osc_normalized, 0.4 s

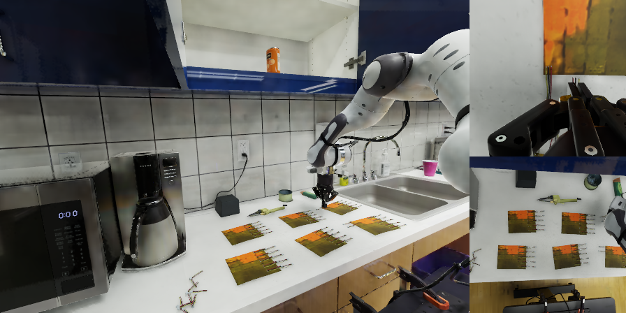R 616 -278 31, 1 0 -100, -99 -12 -1, 5. Camera -46 487 424, 91 -39 -13, -40 -91 -5

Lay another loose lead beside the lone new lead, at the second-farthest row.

[0.004, -0.015, -0.063, 0.000, 0.000, 0.000, 0.99]
